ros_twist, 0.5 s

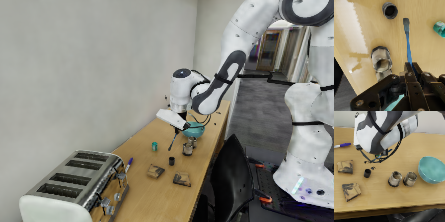R 525 -49 180, 15 -33 -93, 97 -13 20, 7. Camera 240 706 607, 39 -85 -37, -90 -43 2

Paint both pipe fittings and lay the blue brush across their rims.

twist: {linear: {x: 0.000, y: 0.001, z: 0.000}, angular: {x: 0.00, y: 0.00, z: 0.00}}
gripper: {position: 0.000}
